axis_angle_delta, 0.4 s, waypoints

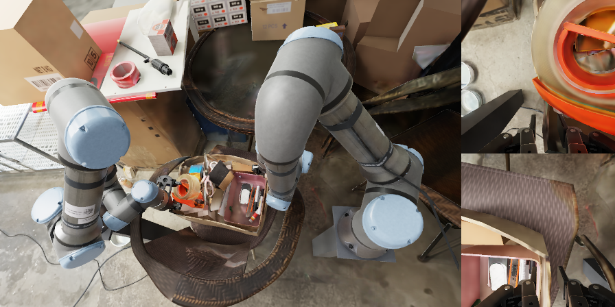R 255 -178 -162, 0 0 -100, -6 -100 0, 31. L 87 247 -140, 5 10 -99, -14 -99 -10, 31. Camera -122 -203 848, 43 18 -89, 8 -98 -16

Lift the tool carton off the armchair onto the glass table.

right position: -0.1 -0.1 -0.9; gripper: 3.1
left position: 0.1 0.0 -0.8; rotation: -0.68 -0.40 -0.62 0.2; gripper: 3.1
